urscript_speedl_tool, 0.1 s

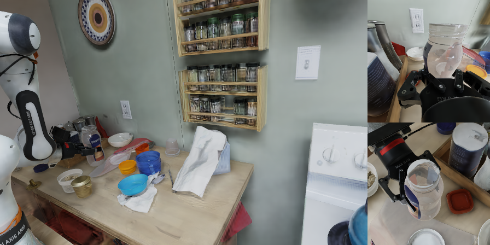R -475 423 940, 64 29 71, 75 0 -66, 72. Camera 516, -3 34 94, 100 10 0

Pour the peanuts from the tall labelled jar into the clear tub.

speedl(in_tool([-0.027, -0.003, 0.007, 0.00, 0.00, 0.00]), a=5)
rq_move(109)
